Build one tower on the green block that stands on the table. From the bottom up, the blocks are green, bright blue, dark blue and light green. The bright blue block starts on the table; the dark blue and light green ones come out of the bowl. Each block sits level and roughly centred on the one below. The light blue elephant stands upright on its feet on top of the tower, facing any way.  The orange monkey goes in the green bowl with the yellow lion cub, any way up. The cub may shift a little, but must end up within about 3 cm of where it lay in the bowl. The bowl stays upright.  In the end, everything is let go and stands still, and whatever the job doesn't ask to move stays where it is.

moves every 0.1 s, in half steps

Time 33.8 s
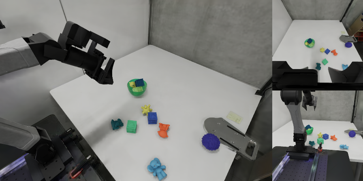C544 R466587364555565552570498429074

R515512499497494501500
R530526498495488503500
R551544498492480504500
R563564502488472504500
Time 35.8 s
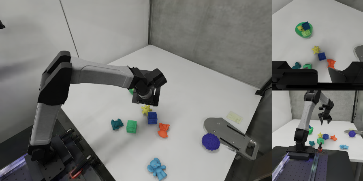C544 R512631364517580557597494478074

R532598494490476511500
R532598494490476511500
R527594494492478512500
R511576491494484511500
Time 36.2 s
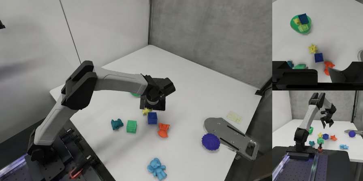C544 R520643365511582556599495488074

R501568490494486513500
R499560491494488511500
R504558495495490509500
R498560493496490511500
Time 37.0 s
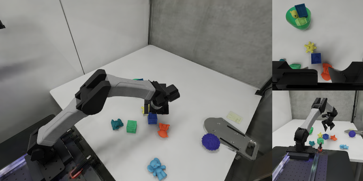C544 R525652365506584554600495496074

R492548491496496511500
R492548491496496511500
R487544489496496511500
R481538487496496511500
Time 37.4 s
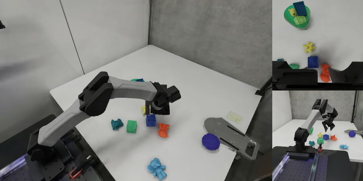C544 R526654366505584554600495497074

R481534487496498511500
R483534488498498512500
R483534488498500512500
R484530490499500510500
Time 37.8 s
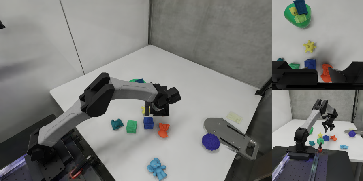C544 R525656365503584554600498498074

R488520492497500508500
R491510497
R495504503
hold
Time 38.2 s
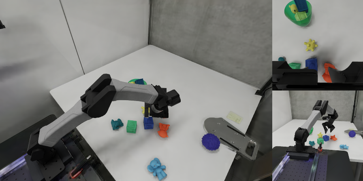C544 R524658364501585553600500498074

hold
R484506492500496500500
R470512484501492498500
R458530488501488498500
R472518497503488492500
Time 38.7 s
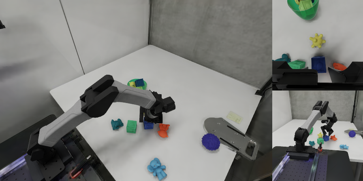C544 R515668361492586550600509501074

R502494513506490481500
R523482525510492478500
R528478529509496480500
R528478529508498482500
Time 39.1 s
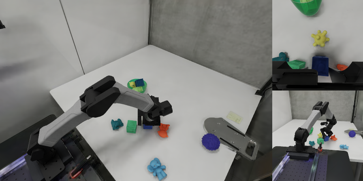C544 R514672361493586551600506504074

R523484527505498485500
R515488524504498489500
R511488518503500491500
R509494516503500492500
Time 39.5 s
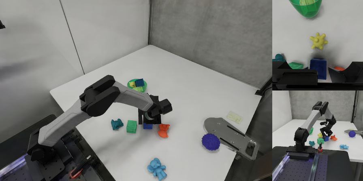C544 R516672363496585552600502505074

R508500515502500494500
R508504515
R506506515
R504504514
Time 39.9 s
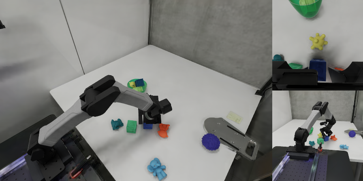C544 R516673364496585553600501506074

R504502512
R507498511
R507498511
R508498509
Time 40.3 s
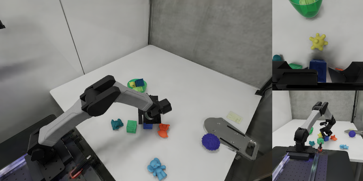C544 R516673364496585553600501506074

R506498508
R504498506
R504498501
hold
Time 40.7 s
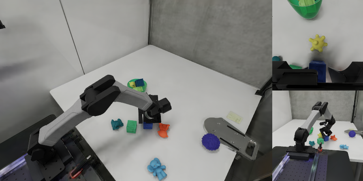C544 R516673365497585553600500506074

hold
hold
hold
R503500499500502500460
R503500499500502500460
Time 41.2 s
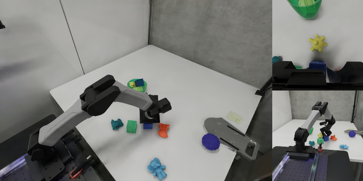C544 R516673365497585553600500505052

R503500499501500498460
R503498499501500498460
R501500498501500498460
R499500497500500500460
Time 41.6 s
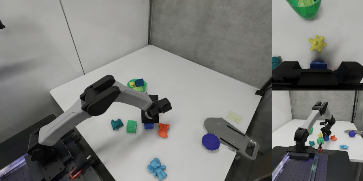C544 R517673365498584554600499505044

R497482497
R496464499
R494426500501500498490
R495388503502502494490
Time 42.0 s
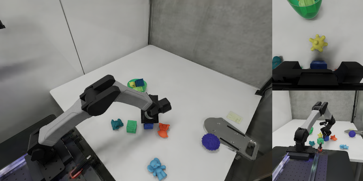C544 R515672365497585553600501505044

R495348509511508480490
R495322515519512468490
R499358516518510470490
R483388513515514475490
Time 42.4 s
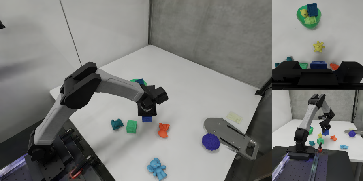C544 R514650365510580558599488499044

R458416505512518483490
R421456484502518501490
R420470480497516508490
R442476483496514507490
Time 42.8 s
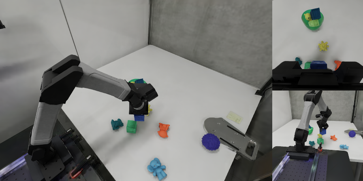C544 R501648362510582556599493492044

R458480486496512505490
R468492489497508503490
R473500491499506502490
R477502494
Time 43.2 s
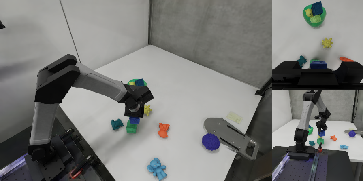C544 R495651360508584553599498488044

R482500496501504498490
R489492501501502496490
R497488503
R497488503502502494490
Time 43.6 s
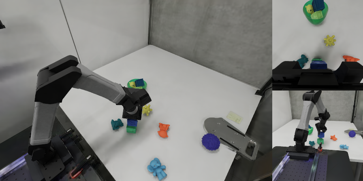C544 R493654359507585552599500487044

R493492502501502496490
R491492501
R491492501501500498490
R493488502
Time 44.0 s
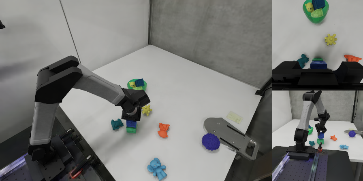C544 R492656358507585552599500486044

R497484503
R497484503
R497484503
R497484503
R497484503
R497486503
R499486502
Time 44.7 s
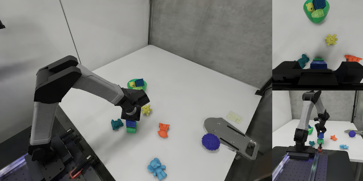C544 R491655359507585552599500487044

R501488503
R502492501
hold
hold
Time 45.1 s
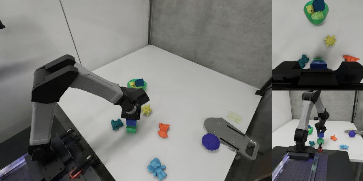C544 R491654359508585552599499487044

hold
R501512498506502496490
R503520499509502492490
R503520499511502493490
R511514506511500493490
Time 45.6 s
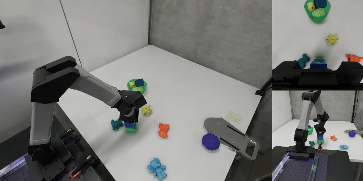C544 R489657358509584553599498486044

R517508512511500491490
R517510512511500491490
R510514508508500494490
R507516504507500498490
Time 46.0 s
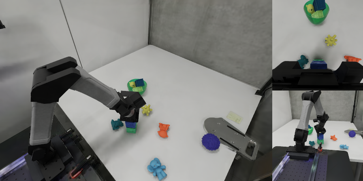C544 R490658359513582556599494486044

R507518504
R505518504
R502518501
R496520499
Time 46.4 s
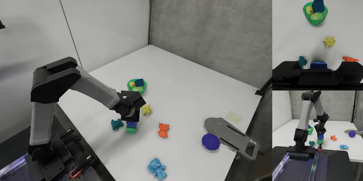C544 R492658360515581557599492486044

R494520498502500507490
R495520496502500507490
R495520496502500507490
R495520496
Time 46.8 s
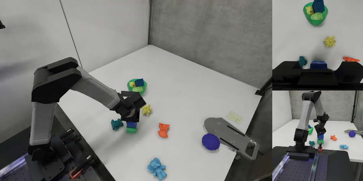C544 R491659359514581557599493486044

R497516497
R498508499
R498506499
R498504499
R498504499
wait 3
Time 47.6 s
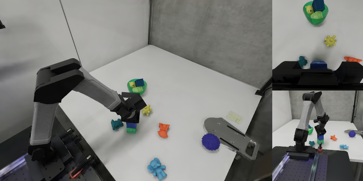C544 R491660359513580558599494486044

R498502499498500499531
R498502499498500499531
R501486498501500498529
R501470496499500496509
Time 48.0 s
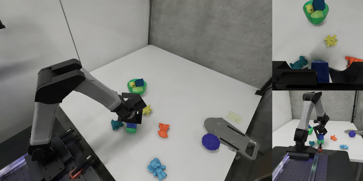C544 R491661359512581558599495486075

R506432508504500493500
R513398519510498489500
R518388548518494491500
R525388578525490494500
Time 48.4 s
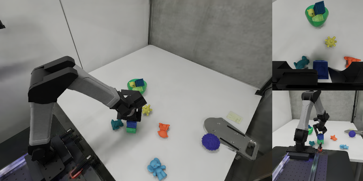C544 R491654361511580560599496486074

R523404594530486499500
R506430576522486503500
R495456577522486510500
R491480577520486515500
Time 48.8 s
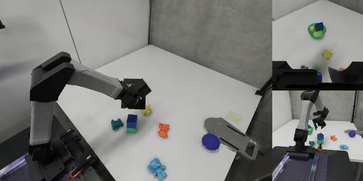C544 R495644373507571570600497493074

R494488589523484518500
R495482572519486513500
R502478577523486508500
R509478581528486505500
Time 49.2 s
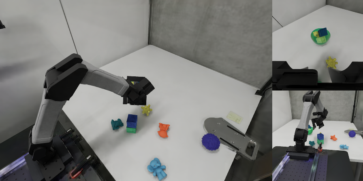C544 R495645383497565576600505500074

R516482596531486502500
R514484578527488501500
R517484582528488497500
R525480589532488494500
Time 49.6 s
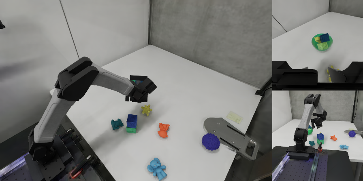C544 R497648394490557582599509506074

R536482601537486491500
R527480583530488491500
R523480582530488491500
R526480587533488490500
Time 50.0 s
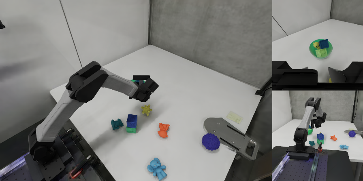C544 R501651406486545588599506513074

R534482594535488489500
R528482581531490489500
R519480568528490491500
R518476561527492490500
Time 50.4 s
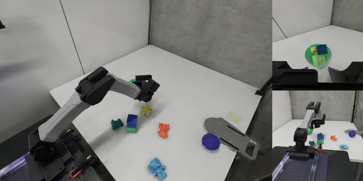C544 R504655414483536592599503517074

R521472558525492489500
R519472551520492490500
R514472545518494491500
R511472537516494491500
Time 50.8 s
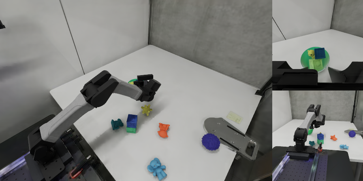C544 R507655420482529594598500519074

R508476534515494492500
R508478532513496492500
R508480532513496494500
R506478532513496494500
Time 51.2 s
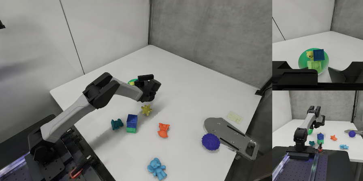C544 R508656422481526595598498520074

R506476527511496493500
R503474522508496494500
R501472517508496494500
R501472515506498494500
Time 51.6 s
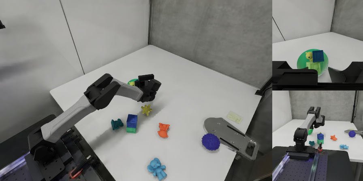C544 R508656424481524595598498521074

R499476515506498494500
R500476513506498494500
R500478513506498496500
R501482509
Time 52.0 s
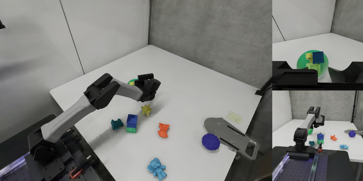C544 R508655425480523595598496521074

R503484505
R503486503
R506488502
R504490501
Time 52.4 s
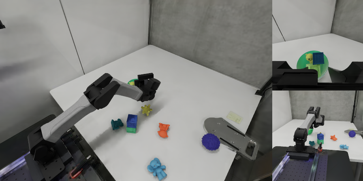C544 R508654426480522595598496521074

R504490501
R503494499
R501494498
R503494499
R503496499
R501496498
R503496499
R500496500
R500496500
R500496500
R500496500
R500496500
R497498514
R494498530
R490502549501500498500
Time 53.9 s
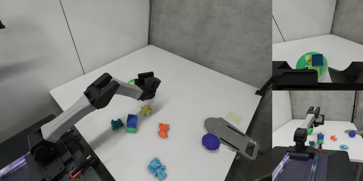C544 R509651428480521596597493522074

R485516558
R478542554
R479570531492502510500
R484588518489504513500
